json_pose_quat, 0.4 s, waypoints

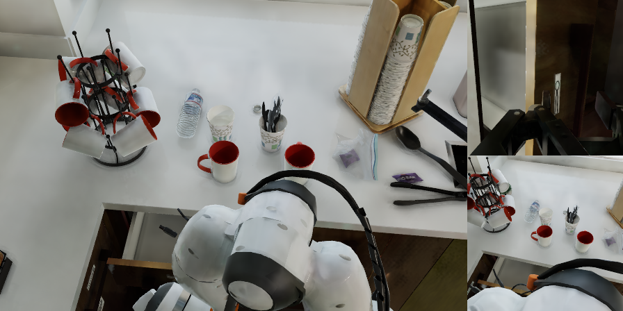R 433 19 -33, 35 -60 -72, -41 59 -69, 53. Camera 19 321 1245, 37 -47 -80, -78 -62 0
{"arm": {"position": [0.433, 0.019, -0.033], "rotation": [0.085, -0.267, 0.887, -0.366], "gripper": 0.053}}

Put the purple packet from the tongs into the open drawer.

{"arm": {"position": [0.378, -0.110, 0.061], "rotation": [0.002, -0.301, 0.898, -0.319]}}
